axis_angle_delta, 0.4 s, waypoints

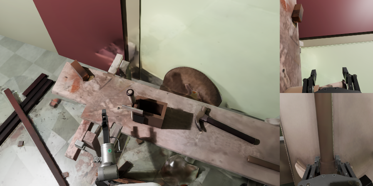R 204 -745 12, 23 10 -97, 91 -38 17, 36. L 475 143 168, 100 9 2, -1 -1 100, 61. Camera 48 10 1171, 47 -3 -88, -4 -100 1

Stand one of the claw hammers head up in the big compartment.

right position: 0.3 0.2 0.6; rotation: -0.21 -0.26 0.94 0.9; gripper: 0.0
left position: 0.0 0.0 0.0; rotation: -0.78 -0.01 -0.63 0.1; gripper: 6.2
